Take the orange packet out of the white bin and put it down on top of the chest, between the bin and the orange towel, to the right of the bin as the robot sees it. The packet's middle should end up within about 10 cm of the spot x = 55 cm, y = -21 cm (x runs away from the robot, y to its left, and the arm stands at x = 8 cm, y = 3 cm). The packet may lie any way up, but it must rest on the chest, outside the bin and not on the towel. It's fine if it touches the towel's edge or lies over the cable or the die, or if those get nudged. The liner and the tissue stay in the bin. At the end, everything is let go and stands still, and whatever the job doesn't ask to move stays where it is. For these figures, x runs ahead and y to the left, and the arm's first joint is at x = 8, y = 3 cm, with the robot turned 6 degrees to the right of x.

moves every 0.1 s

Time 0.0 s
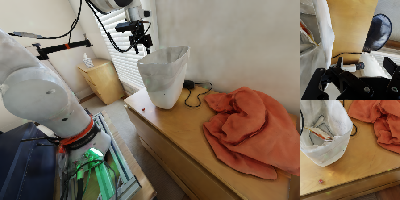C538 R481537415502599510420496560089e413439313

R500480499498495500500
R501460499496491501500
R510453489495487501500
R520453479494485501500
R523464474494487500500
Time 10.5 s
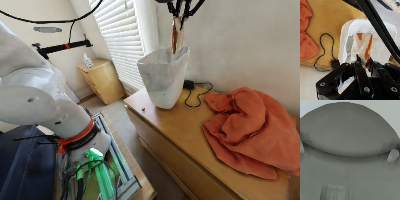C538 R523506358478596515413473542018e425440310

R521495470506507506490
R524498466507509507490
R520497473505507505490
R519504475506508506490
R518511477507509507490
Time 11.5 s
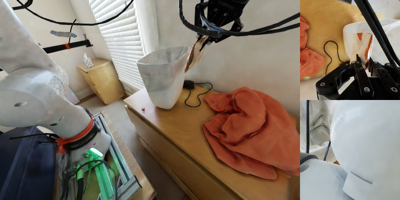C538 R535522339467586539433450555018e439443311

R503529498505507504490
R502531501505508503490
R501536503506509504490
R500528502505507503490
R500531501505507503490
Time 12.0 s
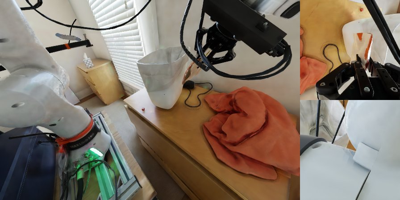C538 R535536340465581547443442558018e445445313

R500533502505508503490
R500538503506509503490
R500530502505507502490
R500532502505507502490
R500533503505508503490
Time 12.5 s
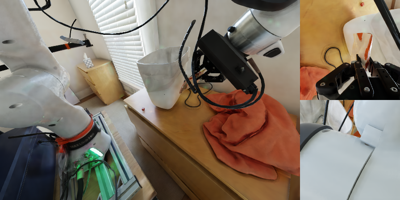C538 R534550341465576555451435559018e450448314

R500538503506509504490
R501530502504507503490
R501532502504507503490
R502534503505507503490
R501538504506508503490
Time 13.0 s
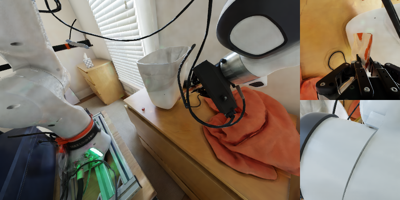C538 R534564342466570563461428558018e457452315

R501530503504507502490
R501531503503505501490
R502528504502503500490
R502525505
R502518505
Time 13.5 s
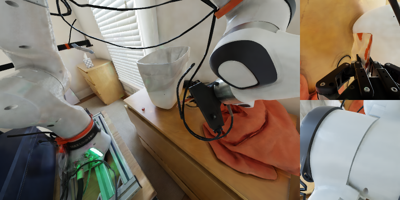C538 R533578342467566567467425558018e464457317

R502515504
R503512504
R503510503
R503508503
R503507502
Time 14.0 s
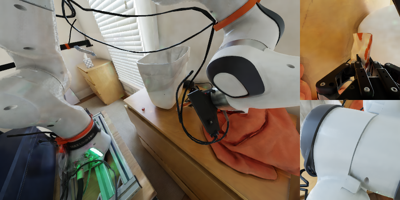C538 R532584343467566567467425558018e467459318

R504506502
R504505502
R504505503
R504503503
R504501503
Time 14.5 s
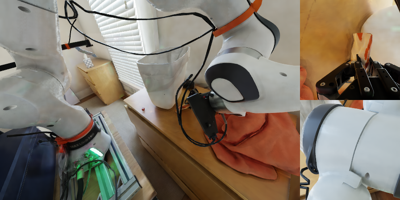C538 R532587343467566567467425557018e468461318

R505498502
R505498502
R505498502
R505498502
R504497502
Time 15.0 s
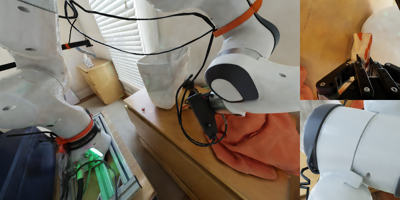C538 R533587343468566568466425557017e469461318

R503497501
R502497500
R501497500
R500497499
R499498499
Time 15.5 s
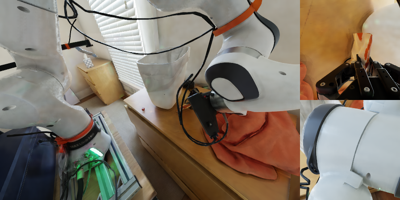C538 R534587343469567567466426558017e468461318

R499498500
R498498500
R498498501
R498499501
R498499501
R497499500
R498499500
R498499499500500501540
R499499497500500501540
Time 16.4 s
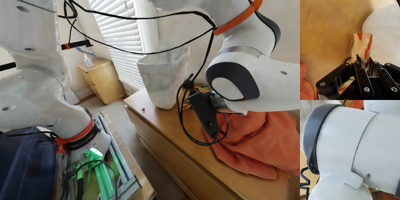C538 R534587343469567567466426558022e468461317

R501500493500500501540
R503500489500500501540
R505499484500500501540
R507498481500499501540
R507491483500498501537
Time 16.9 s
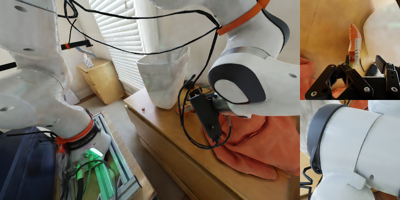C538 R535586340471567569467426558065e468461316

R506485484500497501528
R504477487499497501519
R502469489499497501511
R502456489498497501500
R501446489498498502500
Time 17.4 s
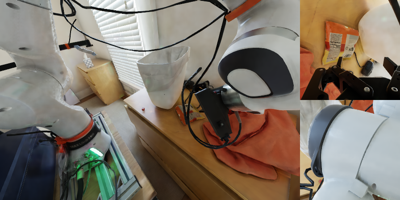C538 R538576337470566569466425557089e466458314

R500458490
R499474491
R497491493
R495501494499497502500
R495505495499497502500
